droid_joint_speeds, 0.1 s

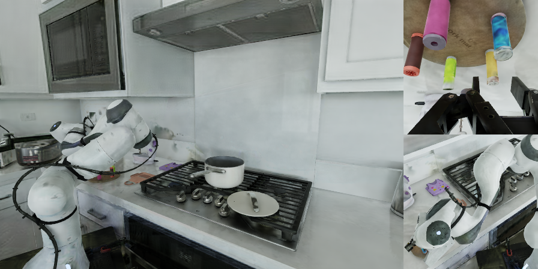R joints -8 57 99 -136 -103 103 99, 560 -183 88, 39 -53 -76, 80 60 -1, 42. Camera -811 -56 465, 82 -54 -17, -55 -84 -1

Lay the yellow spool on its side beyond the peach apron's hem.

[0.07, 0.01, -0.15, 0.06, -0.10, 0.07, 0.02, 0.52]
